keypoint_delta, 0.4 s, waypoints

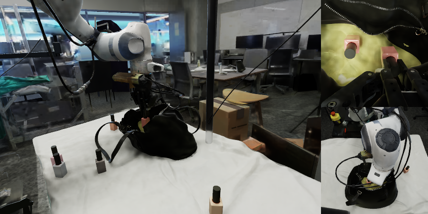R -80 273 743, 0 100 -1, -78 0 63, 17. Camera 395, -2 32 95, 100 5 0

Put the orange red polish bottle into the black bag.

R502513506487500512513500490
